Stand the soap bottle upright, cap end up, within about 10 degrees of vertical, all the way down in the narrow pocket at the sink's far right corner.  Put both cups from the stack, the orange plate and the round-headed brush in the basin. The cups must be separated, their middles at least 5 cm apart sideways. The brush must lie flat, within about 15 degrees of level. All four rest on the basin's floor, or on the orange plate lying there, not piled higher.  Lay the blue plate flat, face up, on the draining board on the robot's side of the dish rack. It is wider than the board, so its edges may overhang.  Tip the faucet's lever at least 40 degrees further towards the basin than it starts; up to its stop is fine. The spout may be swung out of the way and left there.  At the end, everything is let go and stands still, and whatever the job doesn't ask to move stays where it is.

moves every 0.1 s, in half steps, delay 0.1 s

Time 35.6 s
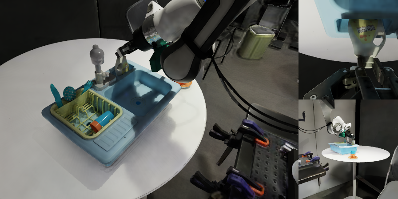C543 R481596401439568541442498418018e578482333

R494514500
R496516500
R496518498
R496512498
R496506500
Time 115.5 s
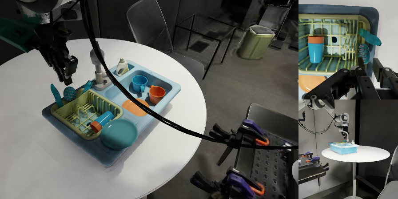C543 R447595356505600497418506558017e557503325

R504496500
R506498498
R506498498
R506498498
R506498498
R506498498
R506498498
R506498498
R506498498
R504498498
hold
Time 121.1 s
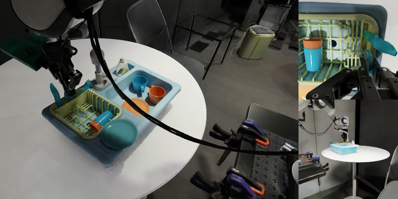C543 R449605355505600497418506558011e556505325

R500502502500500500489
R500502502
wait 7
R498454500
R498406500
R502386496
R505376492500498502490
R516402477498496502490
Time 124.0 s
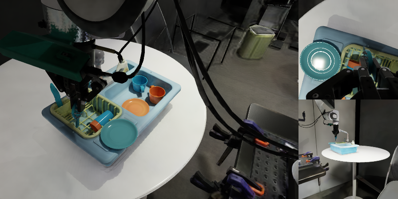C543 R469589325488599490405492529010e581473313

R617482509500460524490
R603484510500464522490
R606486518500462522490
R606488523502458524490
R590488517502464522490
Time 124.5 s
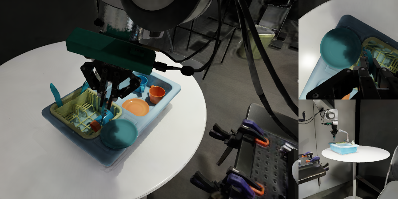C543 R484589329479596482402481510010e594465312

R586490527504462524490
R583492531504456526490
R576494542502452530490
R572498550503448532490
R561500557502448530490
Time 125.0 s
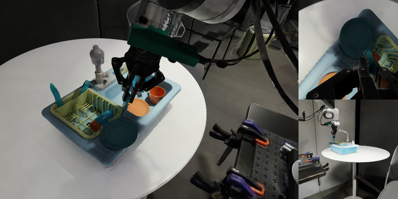C543 R495589337469591473407465488010e601463311

R553502556500446530490
R541502555498446528490
R529506556496446530490
R513510559496446530490
R501514562494446531490
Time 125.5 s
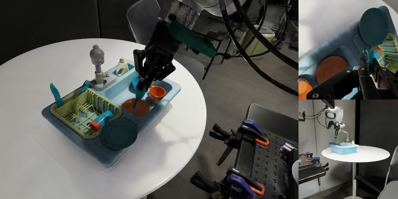C543 R503590349463585462422449463010e601463317

R493516565494444531490
R491518567494444531490
R487526565494446531490
R487532565494446529490
R488546549496452524490
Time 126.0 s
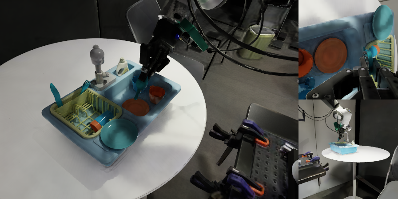C543 R502593361462576448447436445010e595469329

R489556537496458520490
R487566513497470514490
R488566497499478508490
R489558487500484506490
R489544483502488504490
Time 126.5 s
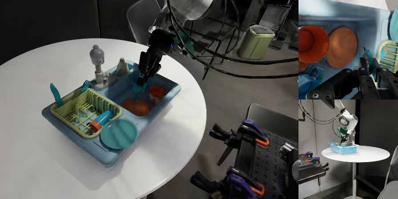C543 R501605366464572440460430440010e589478340

R489530485502490504490
R489524489504492504490
R489520493504494504490
R489520493506496504490
R492520495506496504490
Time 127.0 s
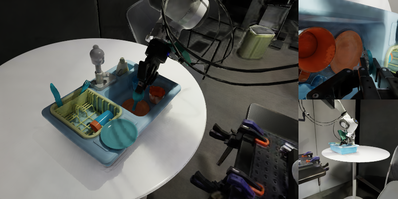C543 R501610364465571438461430440010e586482343

R491522493506496504490
R489520493504496506490
R489516493504496506490
R490510495504496506490
R490506495504496506490
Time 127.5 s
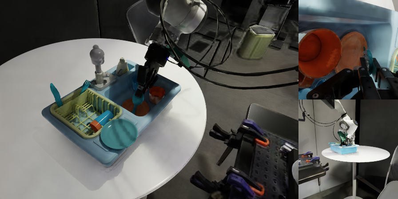C543 R501614364466571438461430440010e585483343

R490500497506496505490
R490500497506496505490
R492498495504496504490
R492498495504496504490
R494498495
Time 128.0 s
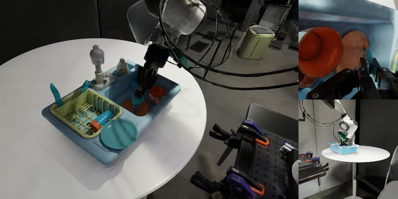C543 R500614364466571439463430439010e585483344

R498500496
R502500500
R504500500
R506498502
R506498500
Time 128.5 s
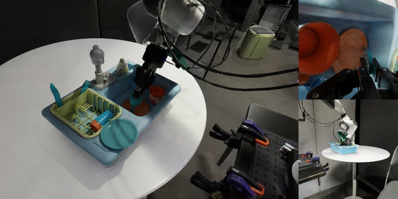C543 R499614363465572440464430438010e585483344

R506498500
R506498500
R504498498
R504500496
R504500496
R504500498
hold
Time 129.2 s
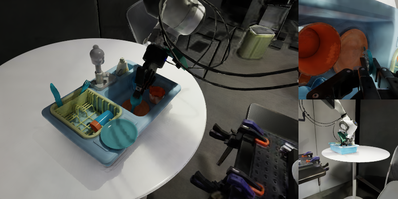C543 R499614363465572439464430438010e585483344

hold
hold
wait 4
R500498500500500500514
R500496500500500500512
R500496500500500500512
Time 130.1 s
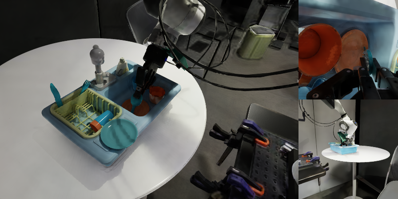C543 R499614363466572439464430438018e585483344

R500498498
R502498498
hold
hold
hold
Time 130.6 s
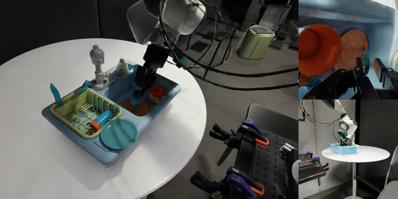C543 R499614363466572439464430438022e585483343

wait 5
R509472517
R521446532
R531410532
R538382523
R541362509
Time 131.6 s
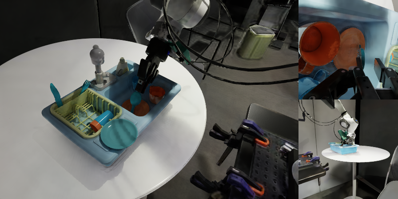C543 R502605368465572440466430437022e589479341

R544354498
R535394491
R525438490498504494500
R517478491498504494500
R511502493496502494500
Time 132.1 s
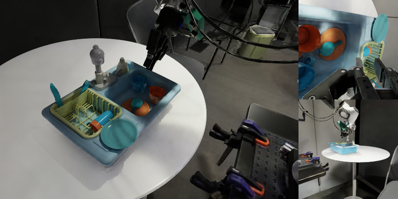C543 R506586368464572441466431437022e597471334

R508508497496502494500
R502506502
R500502504
R496502504
R494502502
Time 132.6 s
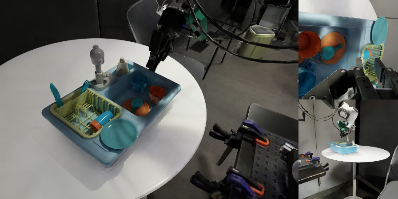C543 R508587367465572440464430438022e597470333

R492502503
R492500503
R492500503
R496500504
hold
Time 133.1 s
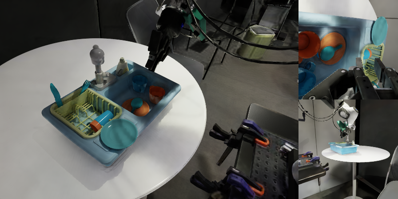C543 R507587367466572440463430438022e597471334

hold
hold
hold
hold
hold
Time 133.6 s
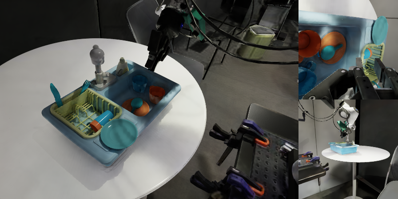C543 R507587368466572439463430438022e597471334

hold
hold
hold
hold
hold
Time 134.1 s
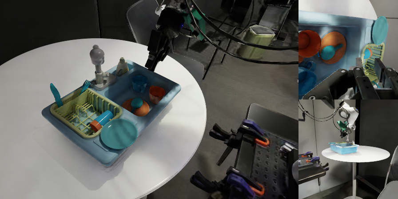C543 R507587368466572439463430438022e597471334

hold
hold
hold
hold
hold
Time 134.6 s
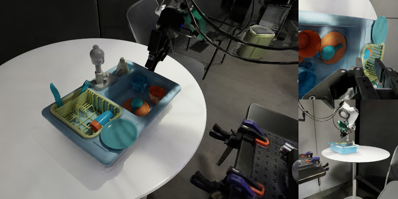C543 R507587368466572439463430438022e597471334

done
